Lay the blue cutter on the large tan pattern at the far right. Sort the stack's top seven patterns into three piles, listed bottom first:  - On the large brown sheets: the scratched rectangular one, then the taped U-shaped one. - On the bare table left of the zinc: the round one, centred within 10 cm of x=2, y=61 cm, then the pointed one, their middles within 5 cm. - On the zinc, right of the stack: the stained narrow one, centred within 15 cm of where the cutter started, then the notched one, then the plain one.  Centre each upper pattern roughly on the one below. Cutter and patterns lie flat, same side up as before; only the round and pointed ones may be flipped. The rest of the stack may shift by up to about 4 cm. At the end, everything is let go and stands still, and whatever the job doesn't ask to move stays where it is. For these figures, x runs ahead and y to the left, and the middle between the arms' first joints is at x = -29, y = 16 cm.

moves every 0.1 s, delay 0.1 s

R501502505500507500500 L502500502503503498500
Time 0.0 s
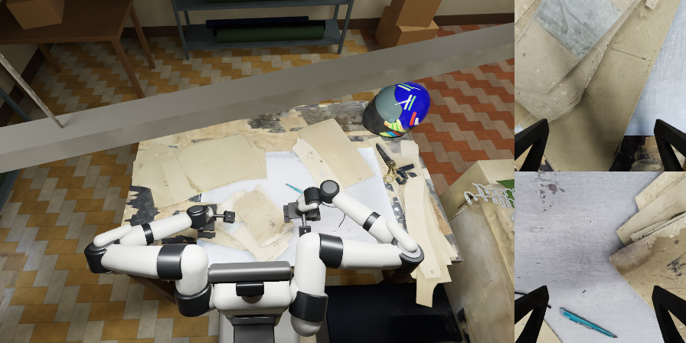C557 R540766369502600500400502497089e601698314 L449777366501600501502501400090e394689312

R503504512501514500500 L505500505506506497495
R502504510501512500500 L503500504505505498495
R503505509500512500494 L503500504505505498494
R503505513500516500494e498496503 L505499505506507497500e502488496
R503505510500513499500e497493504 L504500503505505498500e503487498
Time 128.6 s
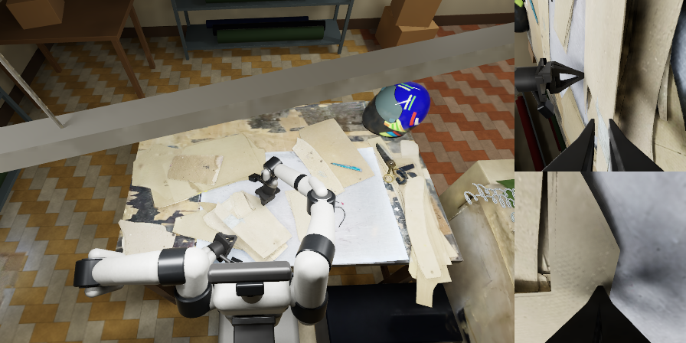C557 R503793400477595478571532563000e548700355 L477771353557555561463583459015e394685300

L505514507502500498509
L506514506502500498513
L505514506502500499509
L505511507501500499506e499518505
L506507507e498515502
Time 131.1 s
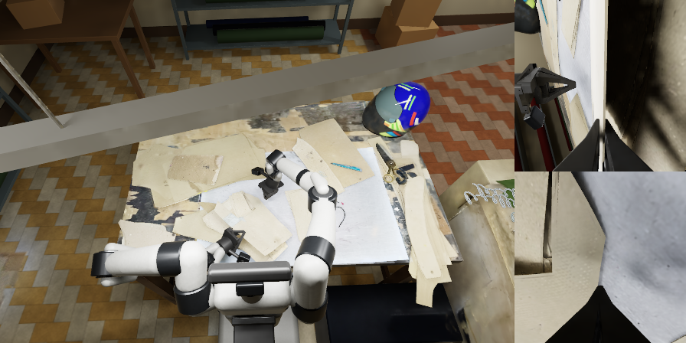C557 R506785404474594477570534563000e548695355 L484776362560548564467588465003e394700308

R516491508 L500501499500500499498
R516491509 L500501499500500499498
R516490509 L501500500e498505495
R514490509 L500499500500500499499e497504495
R513490509 L499499498
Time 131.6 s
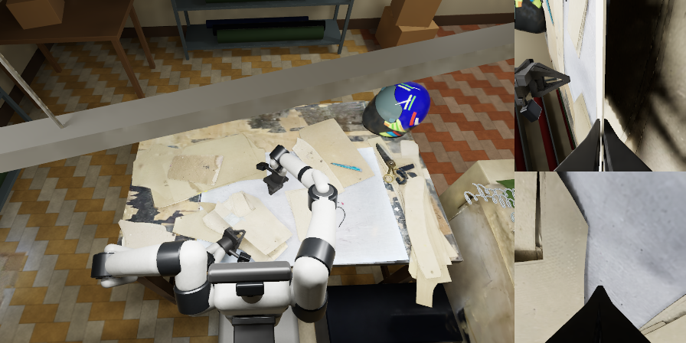C557 R512781407475594477570534563000e548692355 L485775362561545566469589467002e394701307

R515491509 L499498498500500499499
R513491509 L499496499
R512491509 L499496499
R511492509 L501495498500501499499
R508493508 L501496498
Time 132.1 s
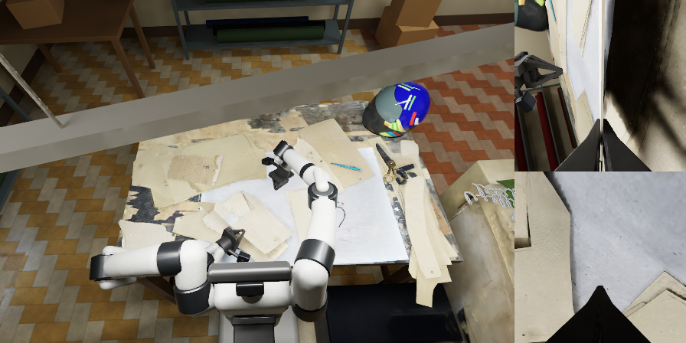C557 R518776411475594477571534562000e547689355 L484773362560544566470590467002e393700306

R507493507 L501496498
R507494506 L501497498500501499499
R505496504 L501495498501501498499
R503499503 L500493498
R502500502 L500493498501501499499
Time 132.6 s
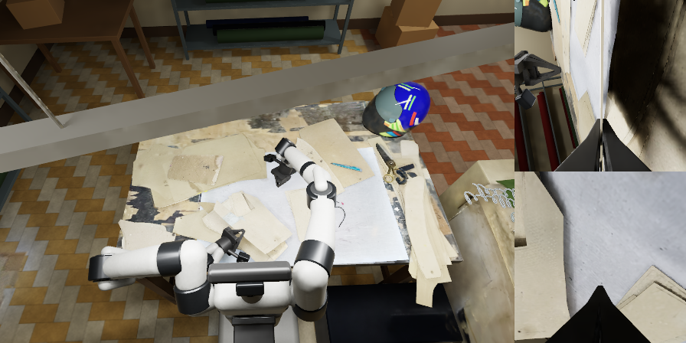C557 R519774413475594477571534562000e547687355 L484772361561543566472590468002e393699305

R502500501 L500493498
R502500501 L500493498501501498499
R502500501 L501493499
R502499501 L501495499
R502500501 L501494499501501499499
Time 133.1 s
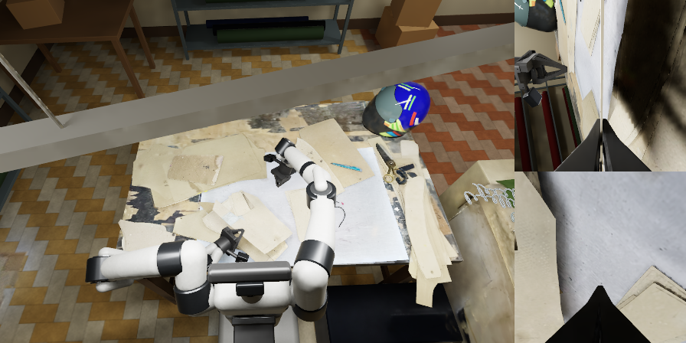C557 R519774413475594477571534562000e546688355 L484769361562541567473591469002e393697304

L500495499
L500494498
L501494499501501499499
L501494498
L501494498501501498499
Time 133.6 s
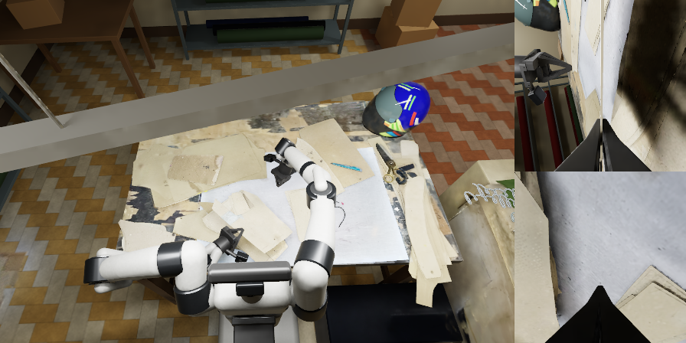C557 R520774413476594477571533562000e546687355 L483767361562540567474592470002e393696303

L501494498
L501495499
L501496499
L501498499
hold
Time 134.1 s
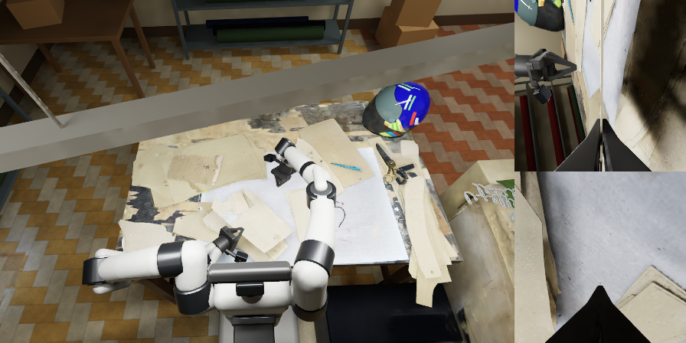C557 R520774413476594477571533562000e546687355 L483765361563538568475592471002e392695302

hold
L501499498
L501499498
hold
hold
hold
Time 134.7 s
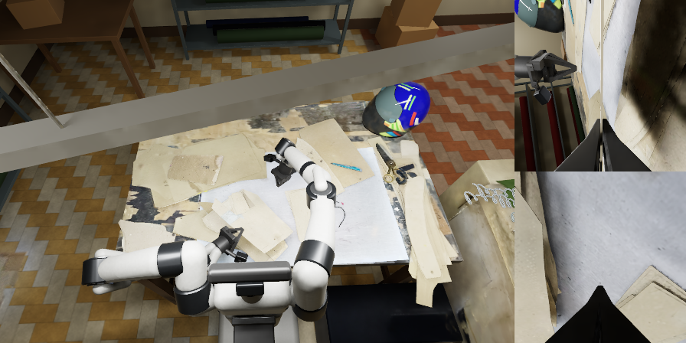C557 R520774413476594477571533562000e546687355 L483765360563538567475592471002e392694302

L491500512501497500499
L482500525501494500499
L476500533501493501499
L474503532500493501499
L474502531500493501499
L474501532500493501499
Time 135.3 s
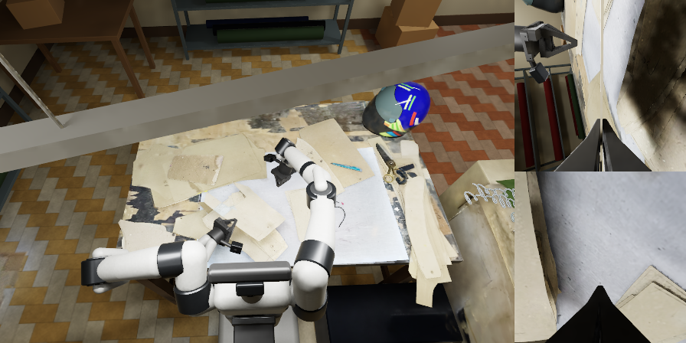C557 R520774413476594477571533562000e546687355 L475764371557538573479593469002e392693302

L474501531500493501499
L474501532500493501499
L474501532500493501499
L475501533500493501499
L476501533500493501499
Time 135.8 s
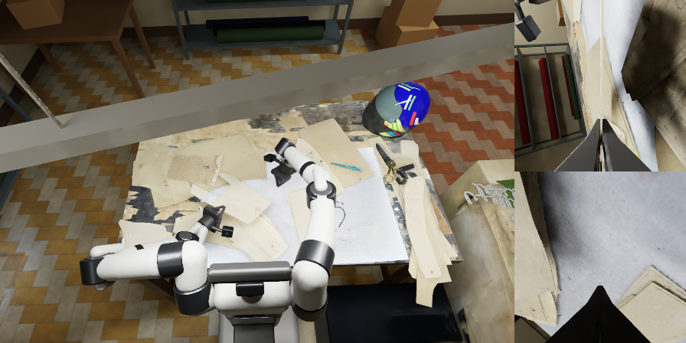C557 R520774413476594477571533562000e546687355 L462765386548538579482592466002e392692304

L477500532500494501499
L476502531499494501499
L476502532499493501499
L476501532499493501499e498511505
L477501531499493501499e498513504
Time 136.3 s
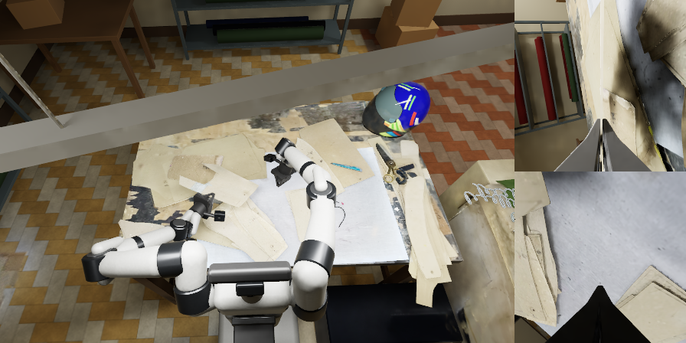C557 R520774413476594477571533562000e546687355 L449763404537538585485593465002e392694307

L475505529498493501499
L474512526496492500499
L475504531499492500499
L479500531500493500499
L477501532499493501499
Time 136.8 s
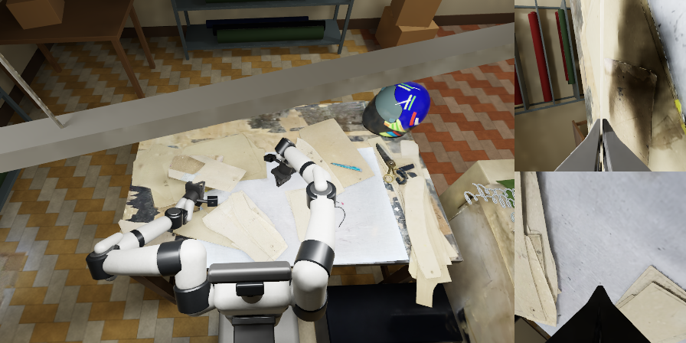C557 R520774413476594477571533562000e546687355 L437764417527539588490592462002e392699310

L477503532499493500499
L477504531499493500499
L480504527499494500499e503518508
L485512520499496500499e503522507
L488523515498497500499
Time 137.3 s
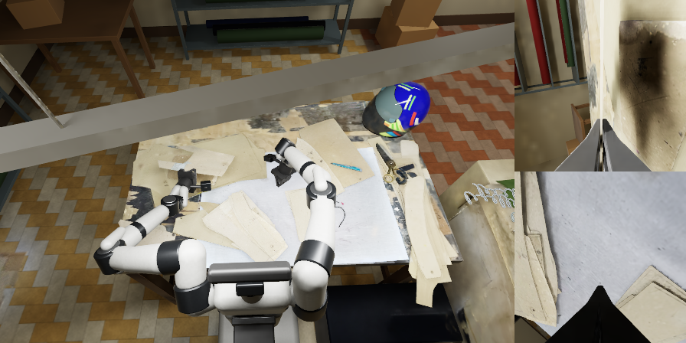C557 R520774413476594477571533562000e546687355 L427762431518538591493592463002e394704315

L492535502494498501499
L496532494493499501499
L497528493493499501499
L497531493492499502499
L497532492492499502499
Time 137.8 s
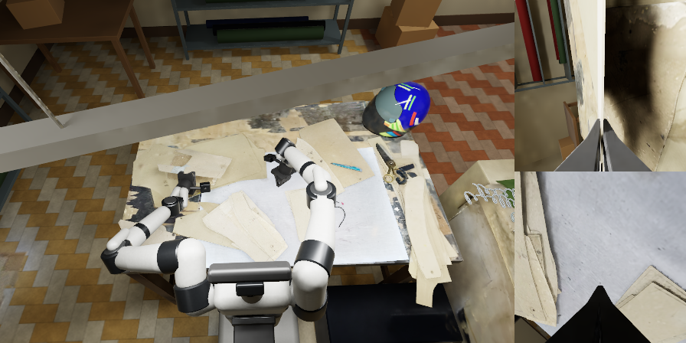C557 R520774413476594477571533562000e546687355 L425773432516543589493590458002e395710317

L497534491491499501499
L496536490490499501499
L496537489489499501498
L496534490489499501514
L497533490489499501500
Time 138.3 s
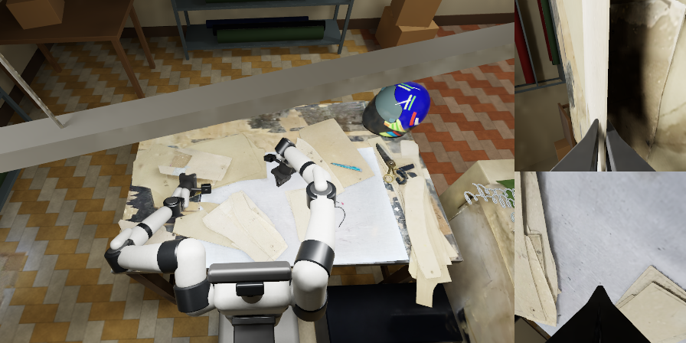C557 R520774413476594477571533562000e546687355 L424779432515549586491587452008e396713318

L497525492492499501508
L500508500
L498501500499499500506
L497500497499499500507
L495499493499499500505
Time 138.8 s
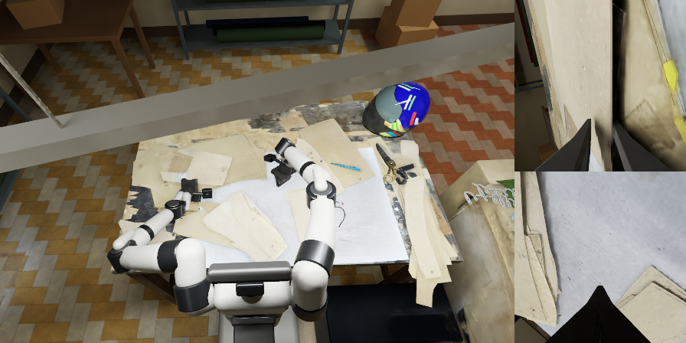C557 R520774413476594477571533562000e546687355 L425787429515555582492583445019e397714318

L495500489
L494497487
L493494487
L492487489
L491480491
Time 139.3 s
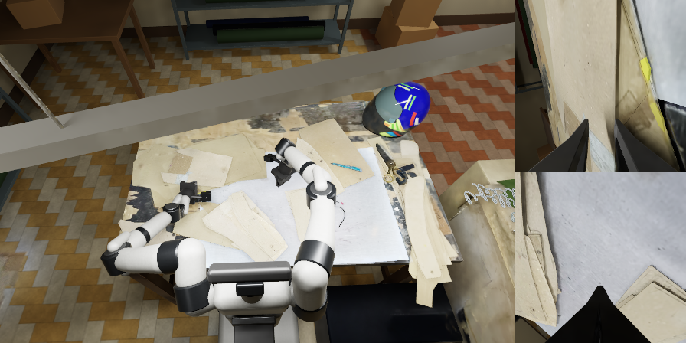C557 R520774413476594477571533562000e546687355 L425785423516556581492583444022e394710315

L490467483
L489459475
L488473483
L488490496501498502500
L494500501
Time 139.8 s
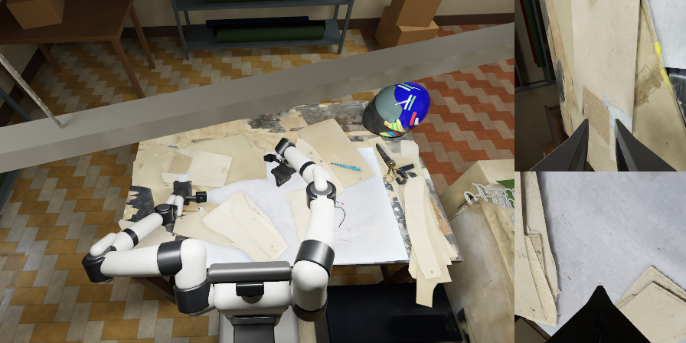C557 R520774413476594477571533562000e546687355 L423770416516555582491583446022e391696308

L496504499
L496503500
L497503500
L496502500
L497501500
L498501500
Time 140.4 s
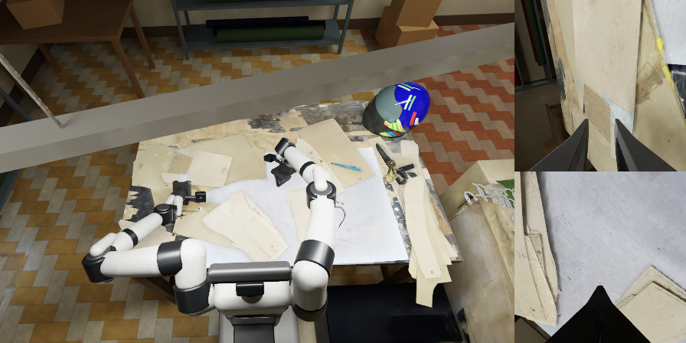C557 R520774413476594477571533562000e546687355 L422770416515555582491583446022e391696308

hold
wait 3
R500497500500500500515
R500494500500500500515
R501493500500500500528
R500493499500500500517
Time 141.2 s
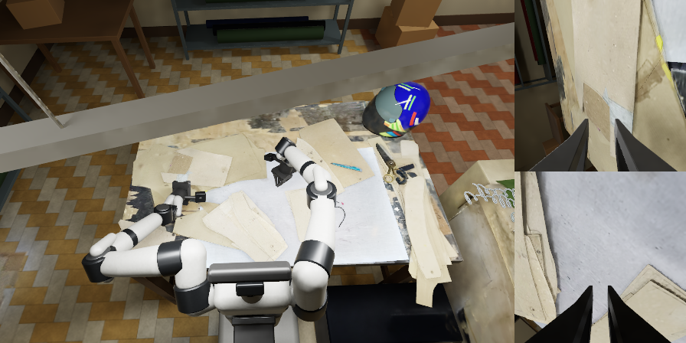C557 R520773414476595478571533563016e547687354 L422770416515555582491583446022e391696308

R499493499500500500524
R500493499499500500517
R500495498499501500510
R499498498
hold
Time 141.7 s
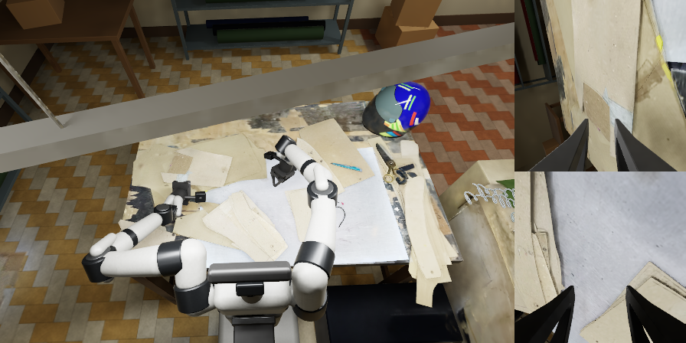C557 R520770414475594478570533563044e547685354 L422770416515555582491583445022e391696308

hold
hold
hold
hold
hold
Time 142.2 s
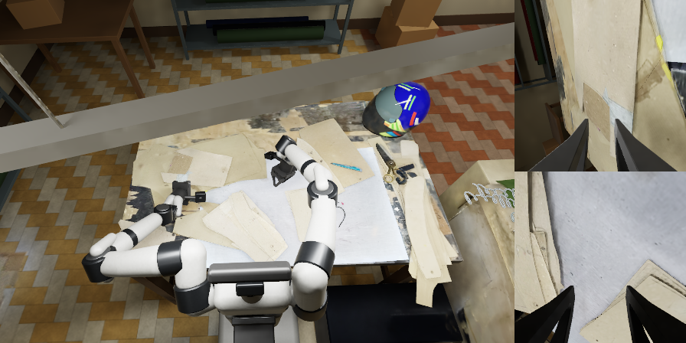C557 R520770414476594478571533562044e547685354 L422770416515555582491583446022e391696308

hold
hold
hold
hold
hold
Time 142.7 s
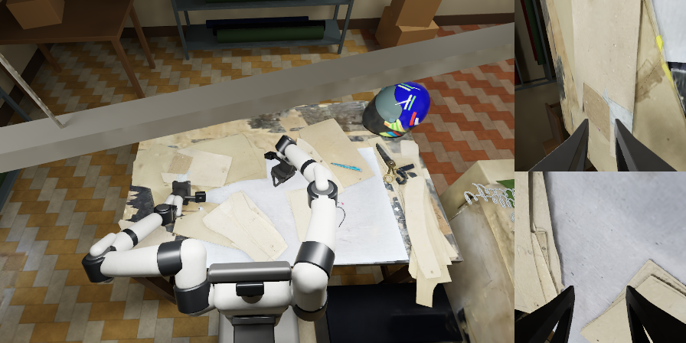C557 R520770414476594478571533562044e547685354 L422770416515555582491583446022e391696308

hold
hold
hold
hold
hold
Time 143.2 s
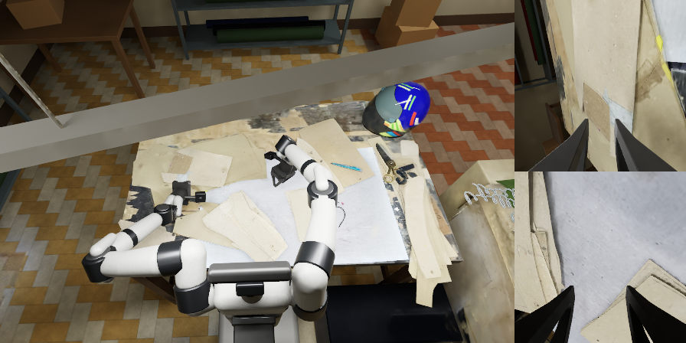C557 R520770414476594478571533562044e547685354 L422770416515555582491583446022e391696308

done
